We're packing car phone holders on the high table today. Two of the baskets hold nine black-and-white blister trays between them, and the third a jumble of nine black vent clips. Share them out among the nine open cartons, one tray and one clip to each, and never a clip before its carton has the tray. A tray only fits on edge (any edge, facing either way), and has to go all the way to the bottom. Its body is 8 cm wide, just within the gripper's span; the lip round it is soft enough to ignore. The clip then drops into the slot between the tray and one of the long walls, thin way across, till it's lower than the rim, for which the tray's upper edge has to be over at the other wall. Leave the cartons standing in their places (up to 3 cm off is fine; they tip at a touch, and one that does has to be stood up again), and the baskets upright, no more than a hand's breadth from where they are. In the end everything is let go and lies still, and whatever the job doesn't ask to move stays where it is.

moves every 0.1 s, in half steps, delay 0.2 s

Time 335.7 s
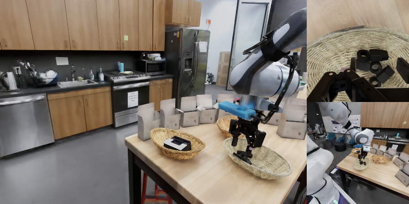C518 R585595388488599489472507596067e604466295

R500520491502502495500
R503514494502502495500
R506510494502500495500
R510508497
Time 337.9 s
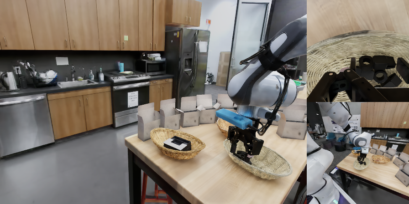C518 R584602386491599491472506596067e605466298

R498504501
R496504502
R496504502
R496502502
hold
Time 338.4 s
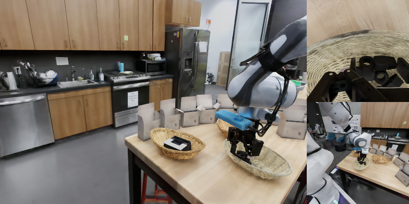C518 R584602386491599491472507596067e606466299

hold
hold
hold
hold
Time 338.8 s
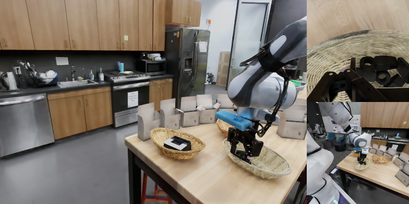C518 R584603386490599490473507596067e606466300

hold
hold
R500498500500500500460
R502500499500500500460
R502500499500500500460
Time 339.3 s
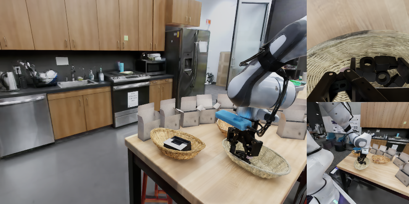C518 R584602387490599490472507596064e606466300

R502500499500500500460
R502500499500500500460
R502500499500500500460
hold
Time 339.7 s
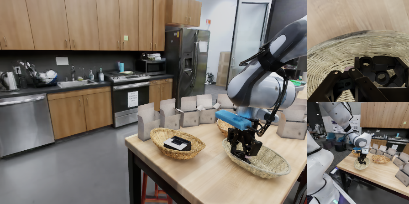C518 R584602387490599490472507596056e606466300

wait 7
R501492497
R501486497
R501468497
R501452497
R497430504503498501490
R490414510504492503490
R480406526509480504490
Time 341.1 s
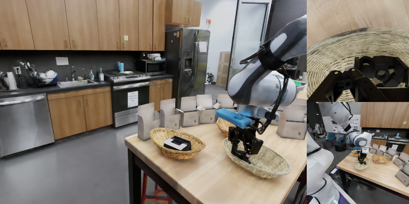C518 R585599387491599490473507596056e605466297

R472406540512470505490
R461412564515456508490
R457420580517446507490
R453430598521436505490
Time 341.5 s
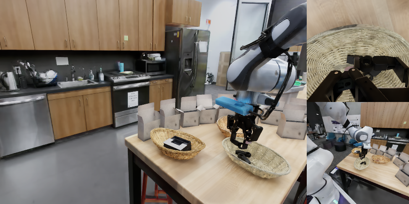C518 R582587394491600496463501593056e603466293

R450440611522430504490
R447450621522426502490
R442458629523424501490
R437462633523424501490
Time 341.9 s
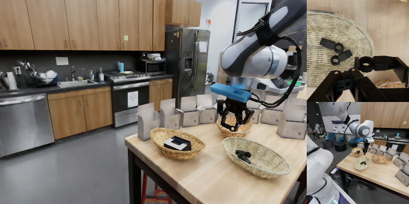C518 R577576409493600506436491576056e605466297

R437464636523424501490
R438466638524424498490
R438466638525424496490
R438476638524424494490
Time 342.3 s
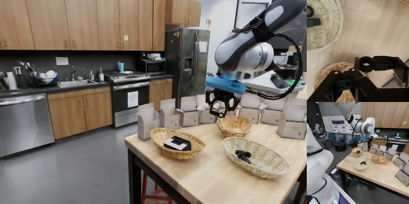C518 R571570427493598516412486546056e612467310

R435484637523424492490
R432500636522426490490
R431512634524426489490e526564629
R435530625521434489490e512568620
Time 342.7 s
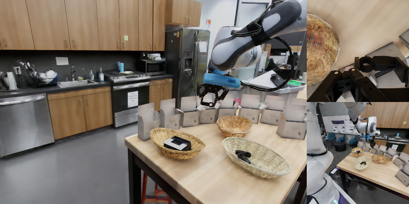C518 R564565446493596526401490510056e619471325

R441542615518440488490
R450550597515454490490
R457552584511464492490
R465552566508474494490
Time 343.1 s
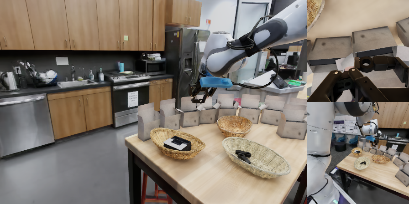C518 R558569461490594534402497481056e622479340

R471550552505482497490
R474544541504488498490
R478538535504490498490
R480528526504492498490
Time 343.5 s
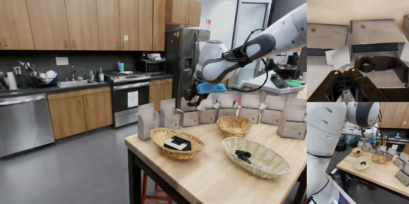C518 R555577468489593535404499474056e622485348

R482522521504492498490
R484514517504494498490
R487508514504494498490
R488506511504494498490
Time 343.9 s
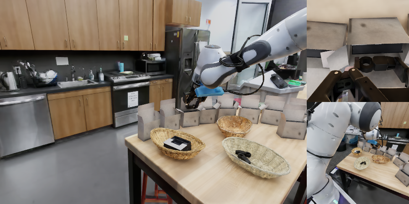C518 R554580471489593535404499473056e622488351

R487504509504494498490
R489506508504494498490
R489506508504494498490
R489506506
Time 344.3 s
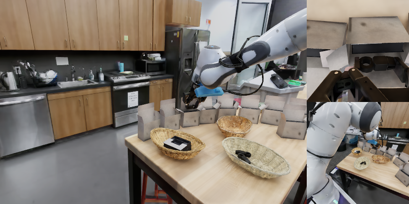C518 R554580471489593535404499472056e621489352

R491504505
R497502504
hold
hold
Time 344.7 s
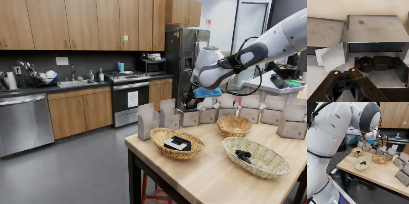C518 R552581472489593536405500470056e620489352

hold
hold
hold
hold
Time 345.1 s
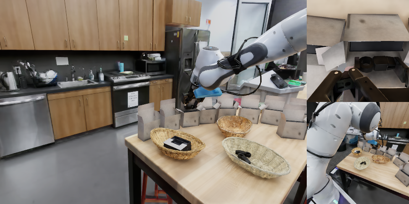C518 R553581472489593536405500470056e620490353

R499506498
R498510501500502500490
R498516501
R498512501
R498508501
R498504501
hold
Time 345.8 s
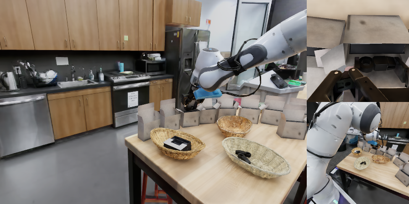C518 R553583472489593536405500469056e620490353

hold
hold
hold
hold
hold
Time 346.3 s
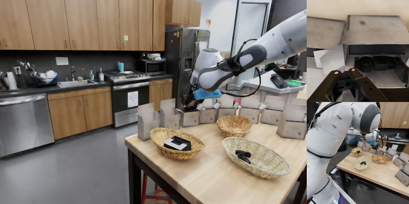C518 R552583472489593536405500470056e620490353

R500500500501504502514
R500500500501502502511
R500500500500502500511
R501500497500500500505
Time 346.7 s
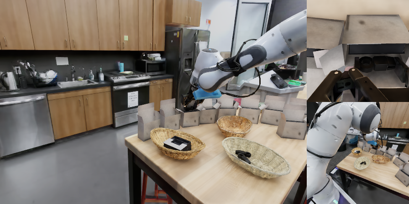C518 R552583473489592537404500471062e620491353

hold
hold
hold
hold
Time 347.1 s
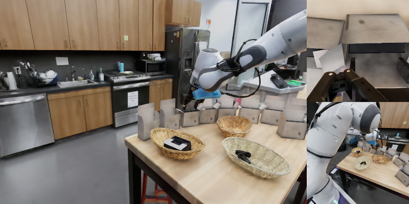C518 R552583473489592537404500472067e620490353

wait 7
R502492495
R504484491
R504468482
R505452472
R493436456498496496460
R481428444499492494460
R456434431497486490460
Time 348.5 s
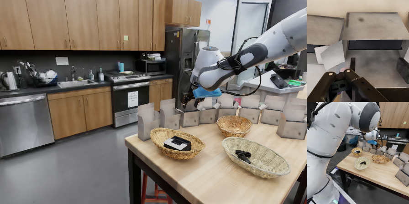C518 R552578472489592538404501471064e620488351

R438444422497482486460
R416470423497476481460
R402494428497472477465
R405522444497474477474
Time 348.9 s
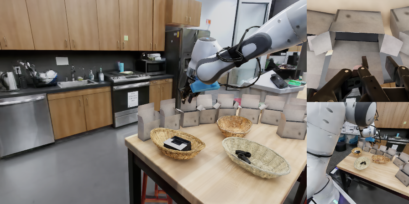C518 R542570463490591539407505464025e617484346

R413538460498476479484
R435546485498482483494
R452550503498488488500e461538532
R470542516498496492500e469534530
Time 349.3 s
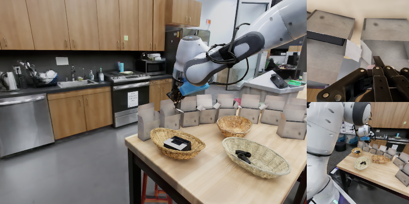C518 R528573453494592539414515452000e611484345

R482532521
R490518519
R493508517
R496502514
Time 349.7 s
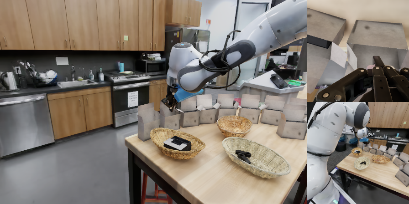C518 R524579454496592538415517449000e608487348

R495500512
R494500510
R494500510
R495502507
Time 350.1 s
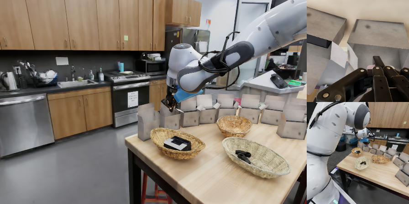C518 R524579455496592538415517450000e607488349

R498502505
R499502503
hold
hold
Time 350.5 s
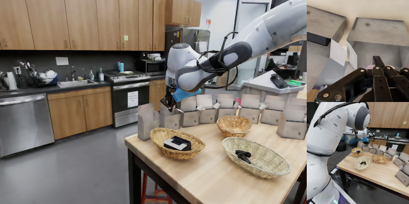C518 R524579456497593538415517450000e607489349

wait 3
R505500502
R509502504
R514502509
R516502509
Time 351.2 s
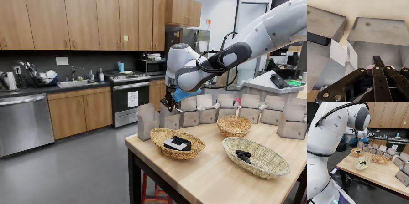C518 R524579456497593538415517450000e606489350

R517502511
R517504511
R517500511
R517496511
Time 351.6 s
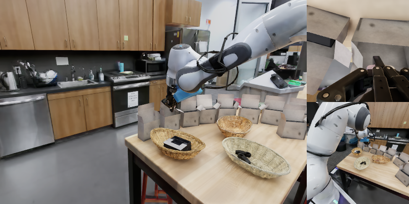C518 R526580457498593538414518451000e607489350

R516494509
R515490508499494503500
R515488508499494503500
R514486506499492503500
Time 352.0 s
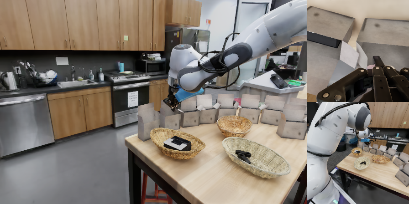C518 R529579459499592538414518452000e608489350

R514486504499492503500
R514486501499492503500
R514486501499494503500
R516486500497494504500
